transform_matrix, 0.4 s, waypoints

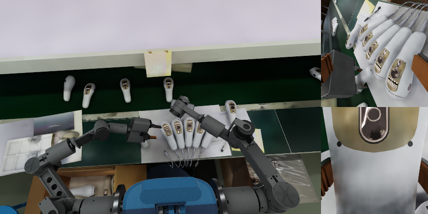R 544 -132 46, 28 -6 -96, -33 -94 -4, 64. L 344 36 202, 1 -88 -47, -49 41 -77, 68. Camera 22 14 1124, 46 -1 -89, -6 -100 -2
right matrix: 0.901 -0.331 0.281 0.544 -0.329 -0.943 -0.057 -0.132 0.284 -0.041 -0.958 0.046; gripper: 0.064
left matrix: -0.874 -0.485 0.007 0.344 -0.235 0.411 -0.881 0.036 0.425 -0.772 -0.473 0.202; gripper: 0.068

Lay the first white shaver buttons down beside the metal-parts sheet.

right matrix: 0.904 -0.323 0.282 0.544 -0.321 -0.946 -0.055 -0.132 0.284 -0.041 -0.958 0.046; gripper: 0.023
left matrix: -0.875 -0.484 0.004 0.346 -0.233 0.413 -0.880 0.036 0.425 -0.771 -0.474 0.204
